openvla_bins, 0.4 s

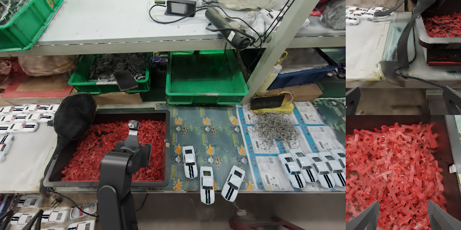R -119 121 518, 8 -1 100, 99 10 -8, 58. L -492 329 471, -1 -62 79, 100 -2 0, 99. Camera 634, -4 -52 -85

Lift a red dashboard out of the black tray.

126 125 131 126 128 128 151 128 128 128 128 128 128 252
